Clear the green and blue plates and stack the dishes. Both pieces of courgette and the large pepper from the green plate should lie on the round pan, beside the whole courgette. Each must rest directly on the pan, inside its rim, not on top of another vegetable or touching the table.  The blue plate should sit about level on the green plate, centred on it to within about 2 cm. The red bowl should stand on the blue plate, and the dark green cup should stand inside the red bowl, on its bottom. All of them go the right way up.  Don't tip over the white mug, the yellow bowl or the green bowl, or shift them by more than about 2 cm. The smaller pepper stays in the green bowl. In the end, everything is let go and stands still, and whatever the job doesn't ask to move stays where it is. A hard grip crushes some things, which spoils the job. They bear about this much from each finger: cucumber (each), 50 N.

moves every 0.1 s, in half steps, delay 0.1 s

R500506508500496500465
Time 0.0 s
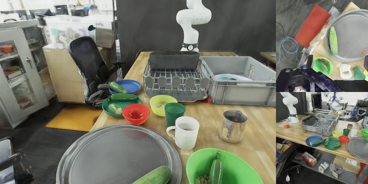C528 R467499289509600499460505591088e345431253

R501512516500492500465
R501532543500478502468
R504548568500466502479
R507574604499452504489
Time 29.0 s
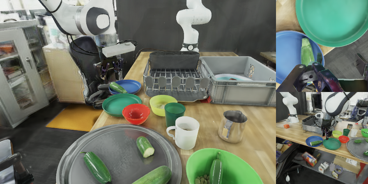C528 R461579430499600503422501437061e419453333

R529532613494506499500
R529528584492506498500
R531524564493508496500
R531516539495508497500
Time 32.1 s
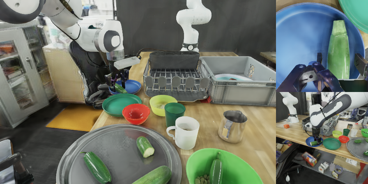C528 R466601448500600497426498433061e422489347

R500502510506496501500
R500502510506496501500
R500502510506496501500
R500502510506496501500
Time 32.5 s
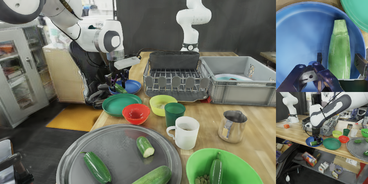C528 R466601449500600498427498432061e422489347

R499502506
hold
hold
hold
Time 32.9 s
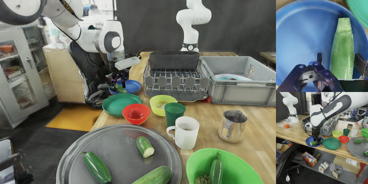C528 R466601450500600500428500431061e422490347

hold
hold
hold
hold
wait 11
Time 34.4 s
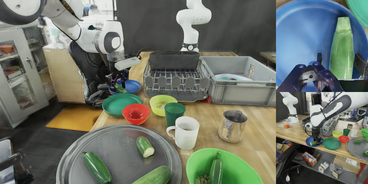C528 R466601450499600500428500431061e422490347

hold
hold
hold
hold
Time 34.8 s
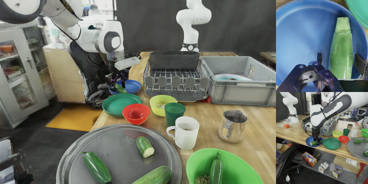C528 R465601450499600500428500431061e422489347

R502500500500500498482
R502500500500500498482
R502500500500500498479
R502498500498500500489
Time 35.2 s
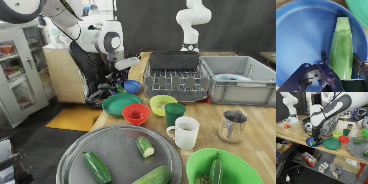C528 R465601450499600500428500431044e422489347

R502498498498500500485
R502498498498500500489
R502490498498500500476
R502480498498500500477
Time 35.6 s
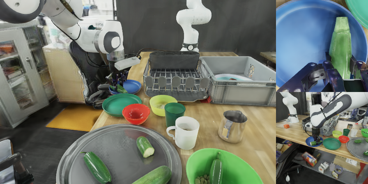C528 R465601450499600500428500431033e422489347

R502450492498500500477
R501424486498500500477
R501398455
R502384425498504502490
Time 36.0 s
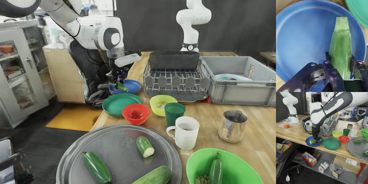C528 R466595450500600501428501431033e422484346

R501388380496506501490
R499396349498506502490
R492418323500506502490
R486436307499506504490
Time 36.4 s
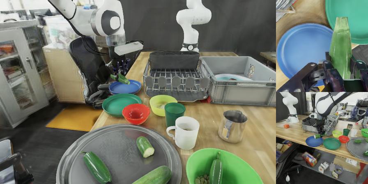C528 R471579438502600501426502433033e423464338

R476460295497504504490
R472474294497504504490
R475480307
R482482316504504501490
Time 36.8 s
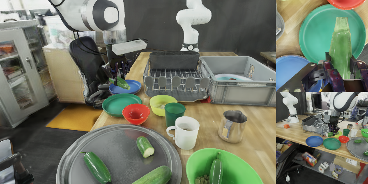C528 R473574408500600498423499436033e422445323

R486488323504504499490
R491494328504504499490
R494508335504504499490
R499518342507502497490
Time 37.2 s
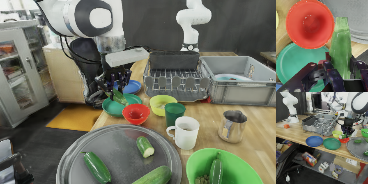C528 R472576379499600498421498439033e419434310

R504534354505502497490
R506546364505502497490
R508560393
R509570418505502497490
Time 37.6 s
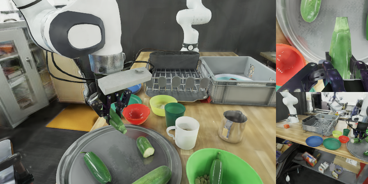C528 R472583353499600498419498442033e419430303

R512574453
R514582482
R517576506
R519568518
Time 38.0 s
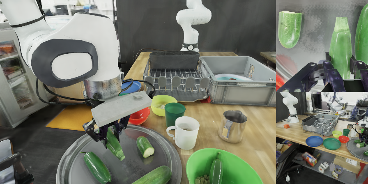C528 R471593341499600499417498444033e423433302

R521552525503496496490
R526536530503494496490
R528522532503494496490
R527514534503494496490
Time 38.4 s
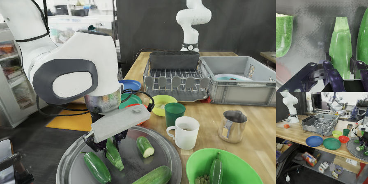C528 R470600340498600499417498444033e428437304

R528510532503494496490
R526508532503494496490
R524508532503494496490
R524510530503494496490
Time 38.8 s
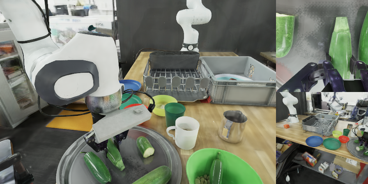C528 R471600340499600499417498444033e429437305

R519510526
R512510521
R505506513
R500506508
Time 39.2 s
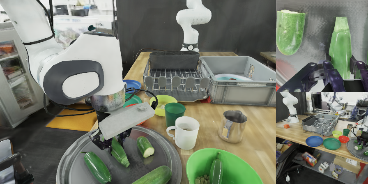C528 R474600343500600500418500442033e430438305

R499506506
R497506504
R497504504
R497504504
R497504504500502500514
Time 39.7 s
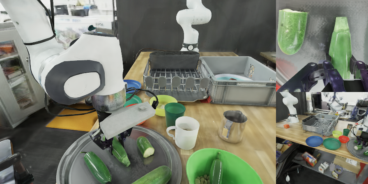C528 R474601343500600500419500442033e430439306

R497504504500502500513
R497504504500502500528
R496504501500502500521
R498492500500502500512
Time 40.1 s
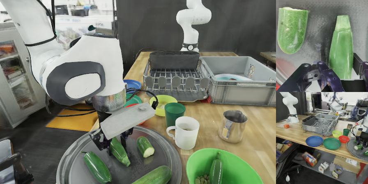C528 R474602344500600500419500442053e431439306

R498478498
R500448498
R498418498
R499382504504502493479
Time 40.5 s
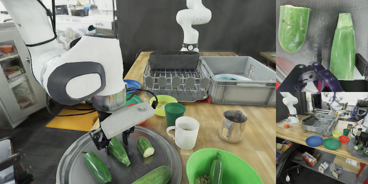C528 R475601345501600501419501442061e430439306

R496354509509502486479
R490358520512502482483
R483374531512502482493
R483412552512504480500
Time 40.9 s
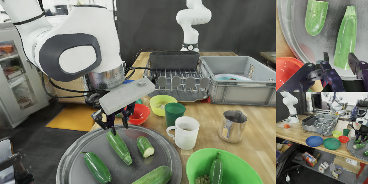C528 R478585352508599507419511442040e422432302

R487444571513504478500
R490480576513502478500
R495502571512502480500
R501516553509502486500
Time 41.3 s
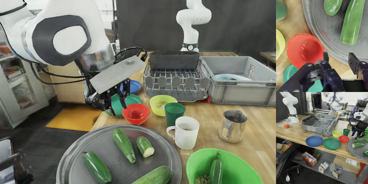C528 R476577365520597514421524443040e415429303

R508522540506502491500
R513518525503502495500
R518512514
R516504503
